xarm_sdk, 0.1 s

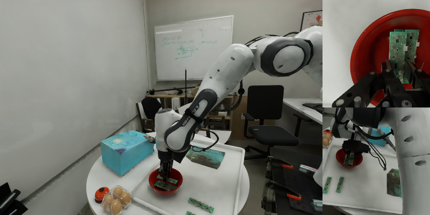R 629 192 53, 0 2 -100, -4 100 2, 25. Camera 302 740 590, 50 -82 -27, -86 -51 -5
arm.set_servo_cartesian([629.0, 191.8, 53.4, 179.1, 0.0, -177.9])
arm.set_gripper_position(247)

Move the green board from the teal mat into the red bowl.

arm.set_servo_cartesian([628.2, 189.5, 45.8, 179.9, 0.0, -178.7])
arm.set_gripper_position(0)
